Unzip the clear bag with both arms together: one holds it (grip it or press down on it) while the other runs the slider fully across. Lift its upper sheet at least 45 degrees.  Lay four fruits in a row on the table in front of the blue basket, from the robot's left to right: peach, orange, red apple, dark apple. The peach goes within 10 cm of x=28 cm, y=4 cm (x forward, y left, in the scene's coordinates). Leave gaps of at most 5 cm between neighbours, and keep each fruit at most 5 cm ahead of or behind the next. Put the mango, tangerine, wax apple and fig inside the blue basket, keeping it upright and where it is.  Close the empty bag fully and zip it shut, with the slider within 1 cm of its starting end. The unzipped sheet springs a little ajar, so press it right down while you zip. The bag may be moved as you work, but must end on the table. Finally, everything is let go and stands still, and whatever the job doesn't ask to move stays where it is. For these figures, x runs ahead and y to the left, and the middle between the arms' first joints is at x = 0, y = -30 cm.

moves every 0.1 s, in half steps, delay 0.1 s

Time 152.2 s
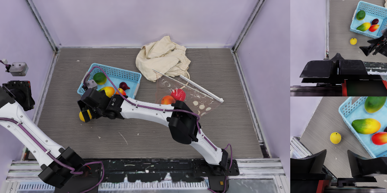C559 R442703355444567548577522559079 L394662344493573568600506504000

R574354549515512499508
R578356544515512498500
R589352549516514496500
R577382538511512497500
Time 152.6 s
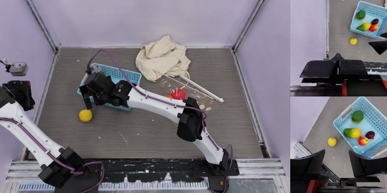C559 R449687362446565554580520557088 L394662344493573568600506504000

R588376543513514499500
R597374541513516499500
R612364546512516501500
R594384536510514502500
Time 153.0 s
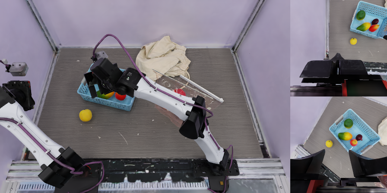C559 R458672370449562559583518553088 L394662344493573568600506504000

R604382538510516502500
R613388536507516504500
R627390544505516503500
R633408543501516504500
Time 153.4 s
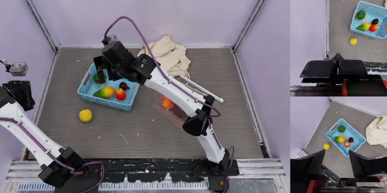C559 R470659378452559565586518547088 L394662344493573568600506504000

R627416538500514506500
R614428524498508508500
R578446503499502506500
R574464502495500505500
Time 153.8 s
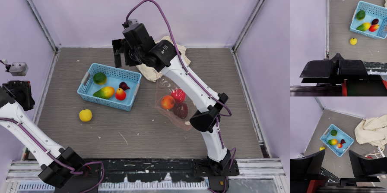C559 R486649387456557569589521540088 L394662344493573568600506504000

R579478507491502504500
R593484515487502503500
R580482511491504502500
R581486506489502503500
